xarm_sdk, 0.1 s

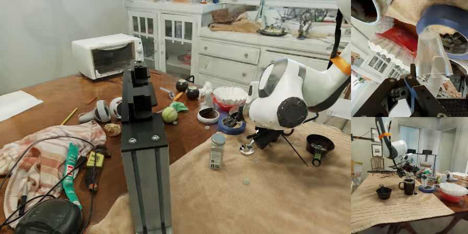R 574 -201 83, 53 -69 -49, 47 72 -50, 51. Camera 391 529 499, 45 -73 -52, -86 -52 -1
arm.set_servo_cartesian([574.3, -201.5, 83.1, -134.2, 45.5, -176.9])
arm.set_gripper_position(494)

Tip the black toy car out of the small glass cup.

arm.set_servo_cartesian([532.7, -183.8, 98.6, -138.8, 50.3, -186.8])
arm.set_gripper_position(491)
